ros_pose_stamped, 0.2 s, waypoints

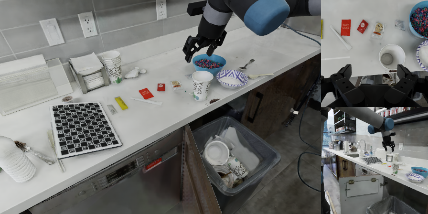R 645 83 230, 38 -3 -92, -7 -100 0, 85. Camera 179 514 524, 67 -38 -64, -52 -85 -5
pose: {position: {x: 0.6446, y: 0.0833, z: 0.2295}, orientation: {x: 0.980, y: -0.032, z: 0.197, w: 0.008}}
gripper: {position: 0.0850}

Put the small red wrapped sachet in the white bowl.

pose: {position: {x: 0.6713, y: 0.0862, z: 0.2217}, orientation: {x: 0.983, y: -0.060, z: 0.176, w: 0.002}}
